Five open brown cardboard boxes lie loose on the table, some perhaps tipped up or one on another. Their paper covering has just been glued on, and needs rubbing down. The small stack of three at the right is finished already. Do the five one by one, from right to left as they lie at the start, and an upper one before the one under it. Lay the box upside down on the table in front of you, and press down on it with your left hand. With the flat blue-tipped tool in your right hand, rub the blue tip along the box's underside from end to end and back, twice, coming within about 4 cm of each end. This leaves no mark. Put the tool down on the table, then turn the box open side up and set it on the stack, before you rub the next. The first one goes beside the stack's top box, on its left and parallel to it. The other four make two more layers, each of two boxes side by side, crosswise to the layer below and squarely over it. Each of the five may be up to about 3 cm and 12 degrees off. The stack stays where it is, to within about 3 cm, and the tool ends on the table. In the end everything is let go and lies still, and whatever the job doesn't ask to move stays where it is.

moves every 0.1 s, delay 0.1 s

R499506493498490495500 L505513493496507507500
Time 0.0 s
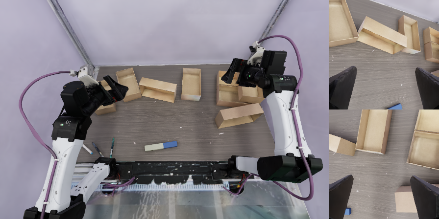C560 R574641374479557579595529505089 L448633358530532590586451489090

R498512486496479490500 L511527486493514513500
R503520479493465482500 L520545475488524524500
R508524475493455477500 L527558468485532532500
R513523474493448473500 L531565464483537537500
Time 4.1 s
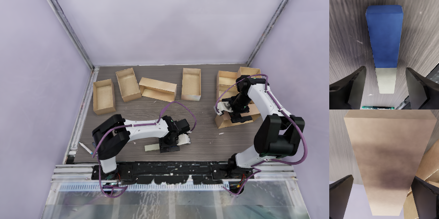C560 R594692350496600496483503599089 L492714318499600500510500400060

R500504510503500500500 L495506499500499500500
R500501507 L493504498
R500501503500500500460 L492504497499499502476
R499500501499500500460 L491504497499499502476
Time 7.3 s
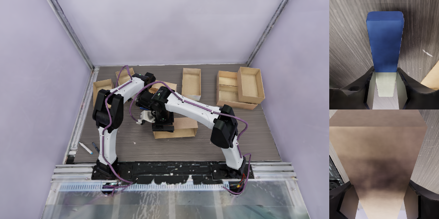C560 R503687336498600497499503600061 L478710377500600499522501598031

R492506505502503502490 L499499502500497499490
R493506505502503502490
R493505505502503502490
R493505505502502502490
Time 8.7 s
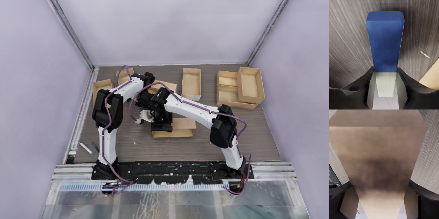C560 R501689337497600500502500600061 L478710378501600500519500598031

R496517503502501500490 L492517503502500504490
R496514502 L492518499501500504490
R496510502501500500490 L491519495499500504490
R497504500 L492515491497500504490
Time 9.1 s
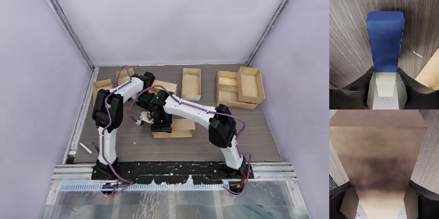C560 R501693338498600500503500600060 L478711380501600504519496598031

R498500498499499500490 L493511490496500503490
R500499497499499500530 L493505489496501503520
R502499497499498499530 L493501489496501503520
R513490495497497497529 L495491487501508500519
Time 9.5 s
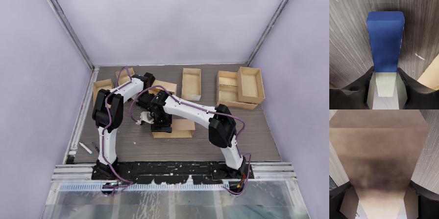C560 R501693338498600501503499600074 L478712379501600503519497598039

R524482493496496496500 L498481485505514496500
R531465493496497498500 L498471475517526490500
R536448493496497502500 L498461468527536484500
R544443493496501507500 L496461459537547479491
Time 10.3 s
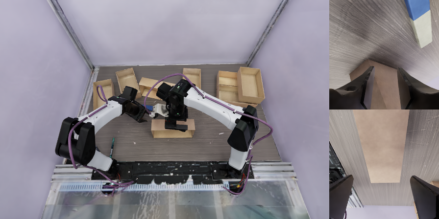C560 R521678336493600496509505599089 L471700356536589529560455566030

R544492499491518531484 L504484475550560476493
R526497504489525537470 L505486477548556477489
R513501507487530540482 L506487478547552477493
R497505513486535545472 L512493482539542481492
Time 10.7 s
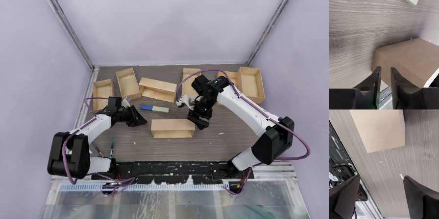C560 R541678335469595492534519592062 L469698349569565532565425513014

R487505517485538548484 L517500485530532485500
R482506522486539549478 L519506486518521490490
R482505526488540549488 L518508487510514494494
R482506526491537546481 L514505490506509496500
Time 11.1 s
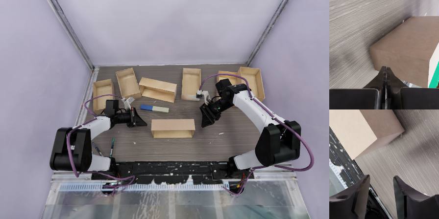C560 R545687338435576498557550565034 L471698346583549525554418480001

R482506525494535542488 L510503492505507497500
R481505521498526534482 L506503492504505497500
R480505519501518526490 L505503492503505497500
R483499514504509518485 L505503491502504497500
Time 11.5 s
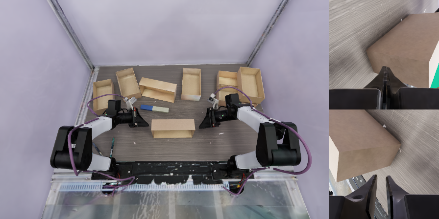C560 R542698340418555517558575532012 L473699346584548524553419476000

R486498509505502512492 L505503491502504497500
R489494506505499508500 L504503492502504498500
R491492503504497507500 L503501495502503498500
R493490502504497506500 L502500499
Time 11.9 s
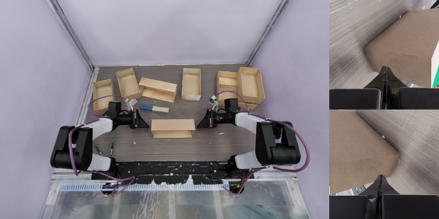C560 R540701342416549524555579528000 L474699344586546522551418474000

R494490501504497506500
R494491500503497506500
R494491500503497506500
R495492499503497505500
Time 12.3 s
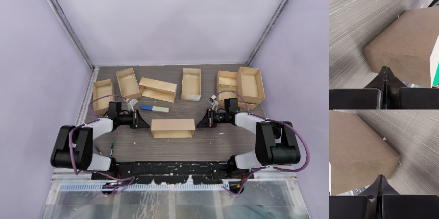C560 R540700342416548524553580529000 L474699344587545522549418472000

R496494498502497504500
R497497498501498502500
R499498499
hold
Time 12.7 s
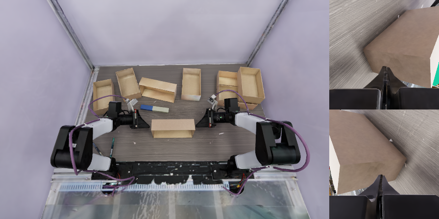C560 R538699342413544523549581531000 L474699344587545522549418472000

hold
hold
R497501503500502499500 L505499502499498501500
R493502505500504498500 L510498504499496501500
R489500504500504498500 L513497504500496501500
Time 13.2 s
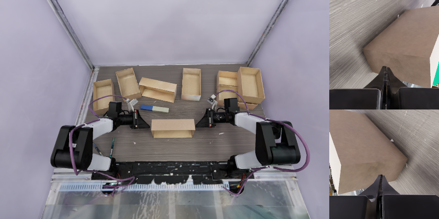C560 R538699342413543523549581532000 L475699344587545521549417472000

R488499504500504498500 L513496505500495501500
R490493507501504497500 L510492506501495501500
R490488508502504498500 L510488505501495501500
R488487505502502499500 L512486502502497500500
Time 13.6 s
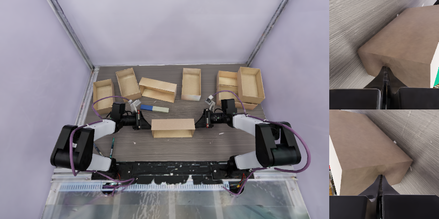C560 R535699342414545523550581530000 L478700343586547521551418475000

R486485502 L514484500
R486484497500498502500 L514483496500502497500
R486483493498496504500 L513482493499504496500
R486476491497495505500 L514475492498505496500
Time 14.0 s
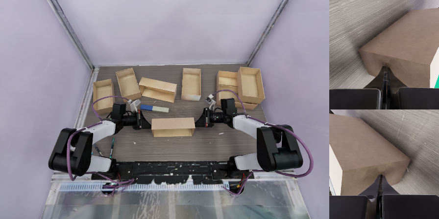C560 R535699343417549527556578528000 L478700343583550525555420476000

R485468491497495506500 L514468491498505496500
R484459494505492506500 L514458493505509495500
R483452499513489506500 L514449498514513494500
R482456504529484503500 L512447504530520495500
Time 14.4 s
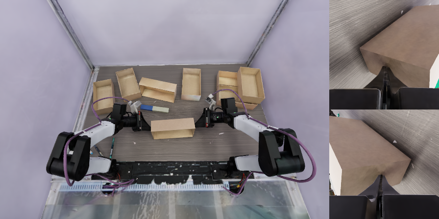C560 R535695342417550526556578529000 L478699340582553522557421479000

R482464506541480500500 L510449506543526497500
R478473505557474495500 L506460503557533502500
R476477507569470491500 L503467501567538506500
R475481504579467487500 L500471501575541511500
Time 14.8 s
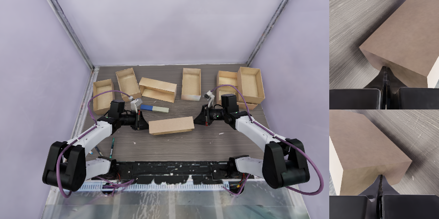C560 R532688344415544530552558563000 L476694341582552524555438445000

R475483502582465484500 L498475501580542515500
R474484499580466484500 L498479499577541517500
R474482500578468485500 L499481498573539519500
R477489501566473489500 L502484502563532516500
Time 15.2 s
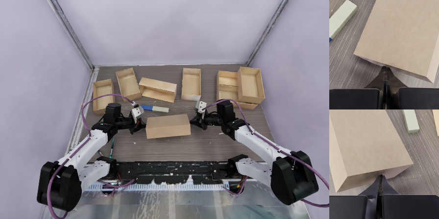C560 R527688342414540530530492595000 L472691341582549529534499406000

R478494502555477492500 L504488505554526512500
R482497504539483498500 L507496504537520505500
R485499505528488501500 L510500504525515500500
R487499505518492505500 L512500503516511496500
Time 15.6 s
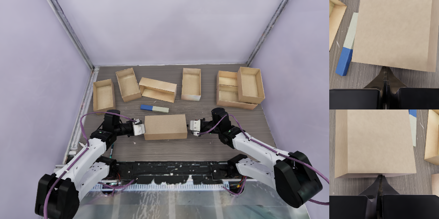C560 R524694339413541527505452588000 L469694340581549532510542410000

R488499502512494507500 L512501500510509493500
R489499501509496507500 L512501499507508493500
R490499501508496507500 L511500499506507493500
R490496501507495507500 L510498500506507493500
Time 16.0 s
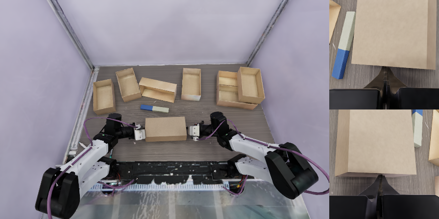C560 R524701339413540527502448585000 L469701339582548531506546411000

R489494501507495507500 L510496499506507493500
R495496499507493506500 L505496498504508493500
R501499497506492505500 L501499495501509493500
R508500495501493504500 L495495495499507493500
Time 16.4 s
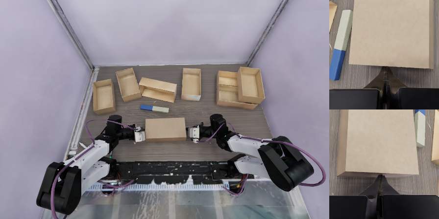C560 R524704338411538526502446584000 L469704339583547529504548412000

R514500495497497502500 L489491497498503494500
R513492503494503500500 L488491500489493496500
R508485507492507499500 L490492502479485496500
R491471519489509500500 L493485502465476494500
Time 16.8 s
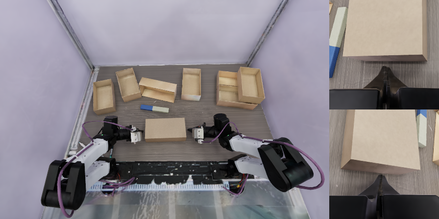C560 R527703337410536523500447585000 L466705337585545526505542409000

R478460533486511501500 L492482502453467492500
R456460550481512504500 L491479502445461492500
R443468562478514506500 L491479500440458491500
R436490563472513504515 L493480501438456490500
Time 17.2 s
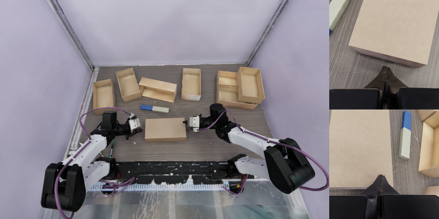C560 R517690346408534521504455589000 L465700338582550528530505405000

R435503562470513503515 L496482503437456490500
R436507561472513504530 L503485510439456489500
R435510562474513505517 L510485517441458489500
R446519554478512504526 L517489523442458489500
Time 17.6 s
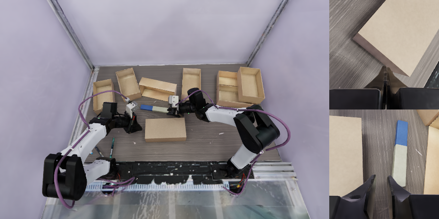C560 R499693361409537516509480598019 L465696339577559526556459428000

R456525546483510502516 L522491527443459490500
R474521531490508501526 L522494526449464492500
R485512523496507501516 L520495525455468493500
R493501516500506501511 L513495520469476496500
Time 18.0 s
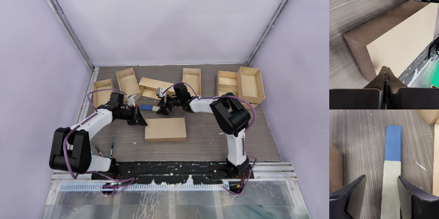C560 R484704373409540512514502599055 L472696346574565516567427489000

R494493515503506502500 L508495516480484498500
R494490516504505502500 L504492512490490500500
R495490516504505502500 L502491511495493501500
R496492515503505501500 L501492509498495501500
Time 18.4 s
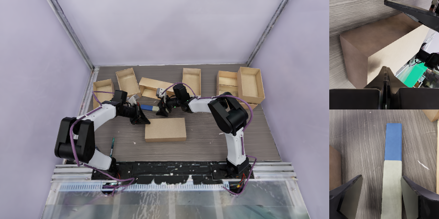C560 R484706373409540512514504599060 L475697348574567512565425514000

R496492515503505501500 L500493509499496501500
R496493513503505501500 L499493509500497502500
R498496509502504501500 L499493509500497502500
R499499505 L499494508500497502500
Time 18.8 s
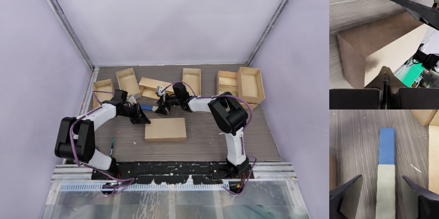C560 R483704376409538516518502598060 L476696349574567512565426516000

L499497504
hold
hold
hold
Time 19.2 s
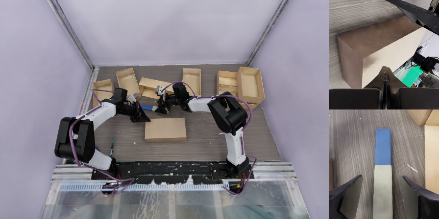C560 R483704377409538518520502598060 L475695350572568513565427518000

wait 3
R496501503502500501500 L500500501
R492504507503501502500 L500502500502501499500
R488514508503501502500 L500504499
R487525508 L499506497
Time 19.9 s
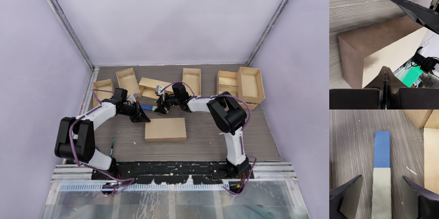C560 R481704378409537518519500598060 L475695350572568513566427519000

R493529503500500500495 L499507496
R499528499499499499495 L499509494
R503517498500500499495 L499509493
R504516497 L499508493
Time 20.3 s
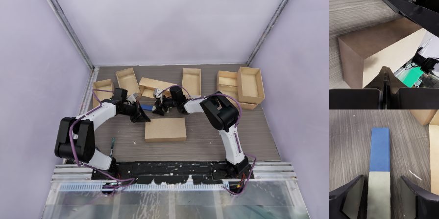C560 R479711379408536518519499598056 L475696351572568514566427518000

R505516496497500498500 L499506494
R506516495497500497500 L499506495
R507516494496500496500 L499504495
R507517494496500496500 L500501498
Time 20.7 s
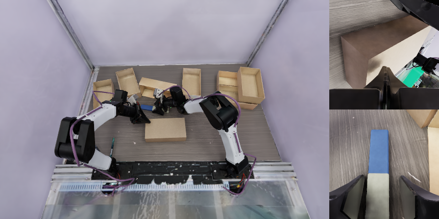C560 R478711380408535518519498598055 L475697349572568513566427518000

R509516492495500495460
R510515491494500494460 L501498499
R515503489497499490460 L501498499
R520491489500499487471 L501498499
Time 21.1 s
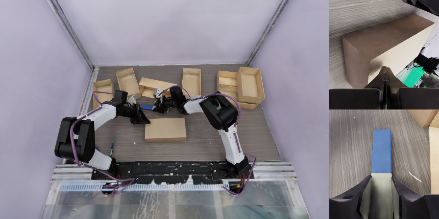C560 R478711380408535518518499598030 L475698349572568514566427517000

R534476479510496481471 L501498499
R546462471519493478471 L500498499
R560451460532488474490
R567443454542483472490
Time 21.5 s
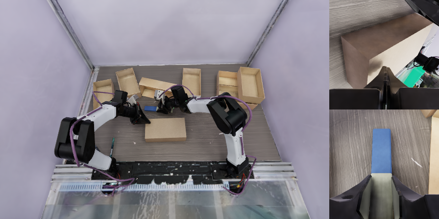C560 R486706374414547518514489598030 L475697349573567514565426516000

R572448450548480470490
R576457448550479468490
R577469448549479467490
R577475449549480467490
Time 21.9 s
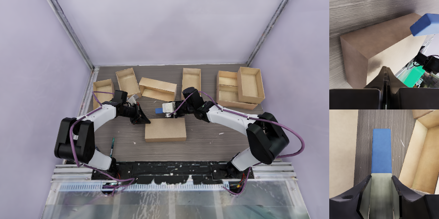C560 R505686359423557528491446583030 L475697349573567514565426516000

R575482450548481467490
R574488450547482468490
R562499457540486473490
R550507465532489478490
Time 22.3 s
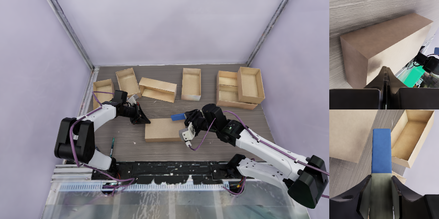C560 R525676342431558544462419545030 L475697349573567514565426516000

R531516479519494485490
R518520490510497490490
R510519496504499493490
R506513499502500496490
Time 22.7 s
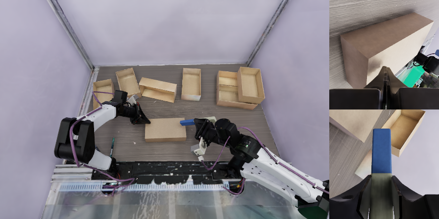C560 R533676335434555551450417524030 L475697349573567514565426516000

R504506499
R504505499
R503505499
R503506499
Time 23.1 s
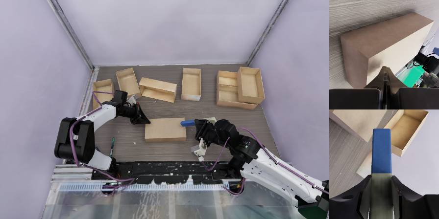C560 R534677335435555551449418523030 L475697349573567513565426517000

R503506499
R502504500
hold
hold
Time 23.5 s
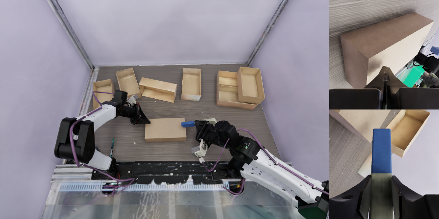C560 R534679334435556551447418523030 L475697349573567513565426517000

hold
R492502499499494502490 L500504501
R485504497498489504490 L500508502501500500500
R488507499498491504490 L500511502
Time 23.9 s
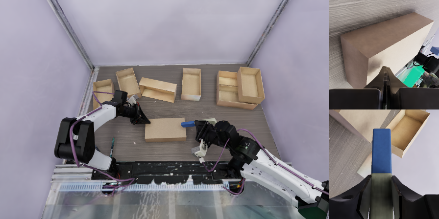C560 R534679334434556551447418522030 L475697349573567513565426517000

R492509502499496504490 L500513502
R494510501499498503490 L500514503
R494510500500498503490 L500515503
R496508499500497503490 L500515503
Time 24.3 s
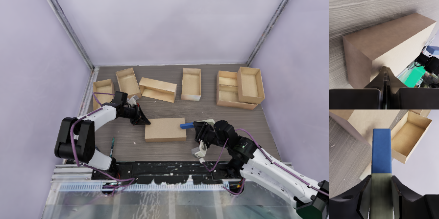C560 R533684334433557547446418522030 L475699349573567514565426516000

R497509498501495504490 L499515502
R501506500501497504490 L498514501498499502500
R506507501501499503490 L497513500497499503500
R497500508500505503490 L497513499497498503500
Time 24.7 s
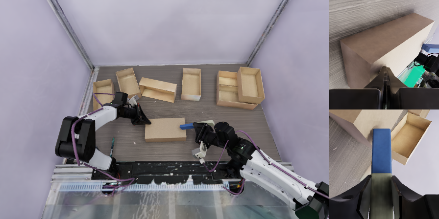C560 R534686335431554548448417519030 L476699349575565514563424514000

R486494514501511504490 L497513499497498503500
R457492512499510502490 L497513499497498503500
R435490509498509501490 L497513499497498503500
R419492505496507498490 L497513499497498503500
